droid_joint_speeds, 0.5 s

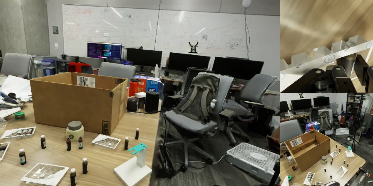R joints 105 60 -44 -137 3 188 128, 391 351 21, 58 -10 -81, 68 61 41, 17. Camera 27 -302 449, 95 17 -27, 20 -97 9

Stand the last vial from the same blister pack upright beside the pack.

[-0.16, -0.42, -0.04, -0.13, -0.27, -0.08, -0.35, 1.00]
